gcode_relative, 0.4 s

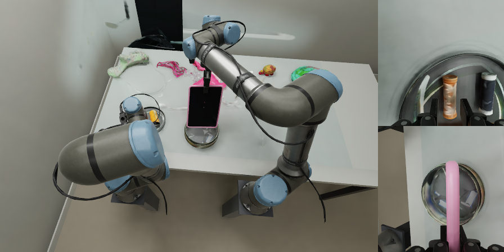R 451 -28 257, -51 0 -86, 86 -1 -51, 13. L 345 303 41, 23 8 -97, 91 34 24, 29. Camera -175 11 1036, 47 3 -88, 8 -100 1

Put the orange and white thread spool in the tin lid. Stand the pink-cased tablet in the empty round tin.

T1 G91 G1 X0.3 Y0.5 Z-47.1 A0.1 B6.8 C0.2 S0.0
T2 G91 G1 X-1.5 Y28.9 Z94.0 A0.1 B-0.1 C0.0 S29.2
